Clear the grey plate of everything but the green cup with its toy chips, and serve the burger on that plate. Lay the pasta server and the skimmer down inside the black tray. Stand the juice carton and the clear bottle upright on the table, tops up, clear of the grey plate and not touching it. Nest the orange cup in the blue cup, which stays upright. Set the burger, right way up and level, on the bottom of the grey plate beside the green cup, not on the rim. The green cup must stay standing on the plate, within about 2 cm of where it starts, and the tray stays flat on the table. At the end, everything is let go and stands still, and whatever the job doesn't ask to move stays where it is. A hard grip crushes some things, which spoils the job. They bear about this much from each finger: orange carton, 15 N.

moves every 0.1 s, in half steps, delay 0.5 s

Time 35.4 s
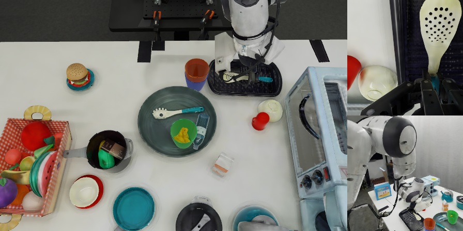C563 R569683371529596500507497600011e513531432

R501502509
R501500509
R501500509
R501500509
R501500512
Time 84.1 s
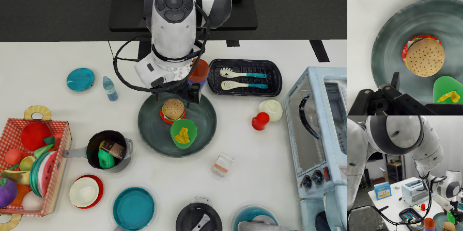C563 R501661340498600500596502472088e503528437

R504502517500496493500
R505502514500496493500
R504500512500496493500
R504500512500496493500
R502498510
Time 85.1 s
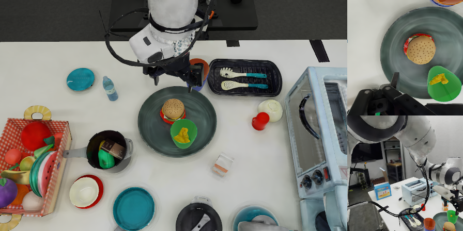C563 R502648342500600500596500473088e505522445

R498502497
R498502497
R498502497
R498502497
R498502497
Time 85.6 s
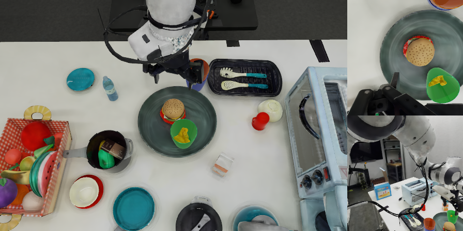C563 R502647343501600500597499474088e504521446

R498502497
R499504498
hold
hold
hold
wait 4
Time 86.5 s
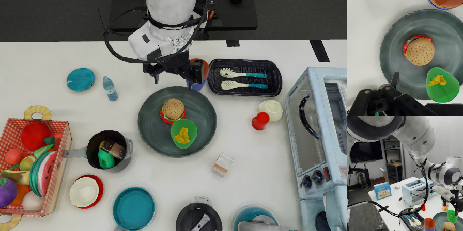C563 R502648343501600500596499474088e504521446

hold
hold
hold
hold
hold
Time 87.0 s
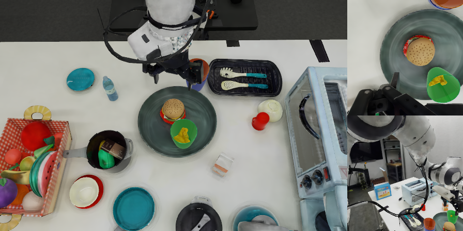C563 R502648343501600500596499474088e504521446

done
